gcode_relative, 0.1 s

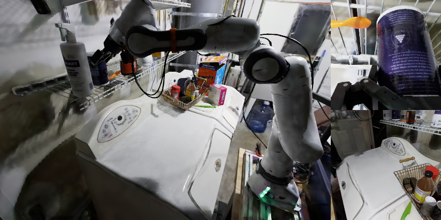R 837 128 401, 69 10 -72, -15 99 0, 82. Camera 260 658 619, 34 -78 -52, -90 -43 5

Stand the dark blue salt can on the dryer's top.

G91 G1 X-0.1 Y0.1 Z0.9 A0.1 B0.0 C0.1 S41.9
